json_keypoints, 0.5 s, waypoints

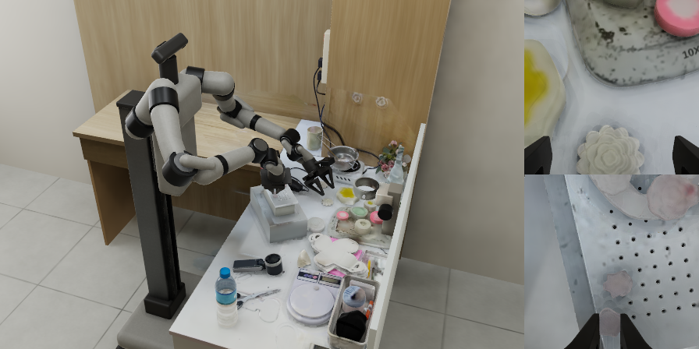R 356 16 187, -15 30 -94, 90 44 0, 11. L 487 255 65, 69 -27 -67, -36 -93 1, 62. Camera 863 -1439 1310, -29 77 -56, 93 36 0
{"right": {"points": [373.3, -20.8, 299.7, 341.8, 9.0, 186.8, 369.3, 22.4, 186.8]}, "left": {"points": [404.2, 288.1, 144.6, 472.5, 217.2, 64.7, 502.2, 293.8, 64.3]}}

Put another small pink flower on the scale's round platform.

{"right": {"points": [376.2, -23.6, 313.8, 347.1, 7.2, 200.7, 371.1, 18.8, 200.8]}, "left": {"points": [404.2, 287.8, 144.6, 472.6, 217.2, 64.6, 502.1, 293.4, 64.2]}}
